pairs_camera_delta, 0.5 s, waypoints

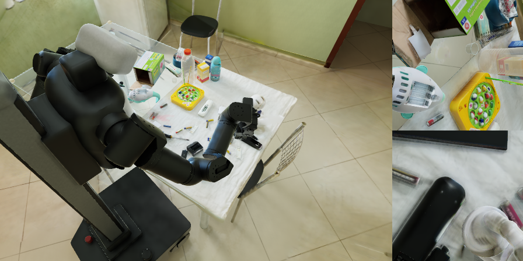R 220 38 1259, -1 32 95, 100 7 -1, 0. L -461 -308 1335, 74 14 65, 36 73 -57, 18. Camera 1090, 1 -60 -80

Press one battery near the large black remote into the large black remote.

R: position x=-8 y=-5 z=+16 rotation rx=-0.8 ry=+7.3 rz=+7.8 | L: grip=-1
